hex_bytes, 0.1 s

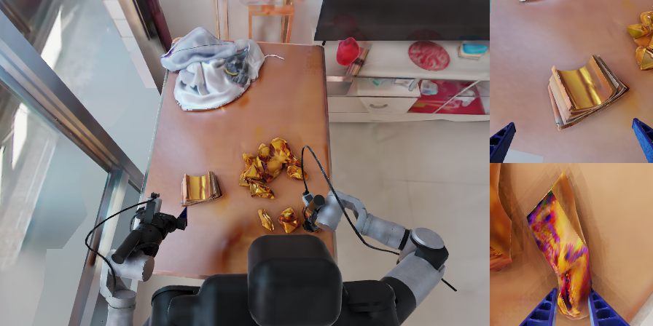R 258 1239 259, -4 99 10, 91 -1 42, 28. L -274 1041 289, 21 58 79, 97 -3 -24, 103. Camera 1258, -2 92 39, 100 2 0

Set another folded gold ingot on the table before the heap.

800800800800800800C01800800800800800800000
